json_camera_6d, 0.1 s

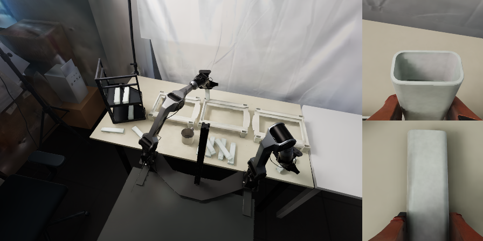R 620 256 1135, 46 31 83, 56 63 -54, 34. L 188 -246 1385, 27 3 96, 96 6 -27, 35. Camera 1048, 0 -66 -75
{"right": {"position": [0.620, 0.256, 1.135], "rotation": [0.690, -0.715, -0.115, 0.560, 0.628, -0.541], "gripper": 0.034}, "left": {"position": [0.188, -0.246, 1.385], "rotation": [0.066, -0.998, 0.017, 0.961, 0.059, -0.270], "gripper": 0.035}}

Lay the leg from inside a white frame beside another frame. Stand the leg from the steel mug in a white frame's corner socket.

{"right": {"position": [0.622, 0.260, 1.140], "rotation": [0.685, -0.717, -0.126, 0.555, 0.626, -0.547], "gripper": 0.000}, "left": {"position": [0.191, -0.251, 1.378], "rotation": [0.057, -0.998, 0.001, 0.957, 0.054, -0.285], "gripper": 0.000}}
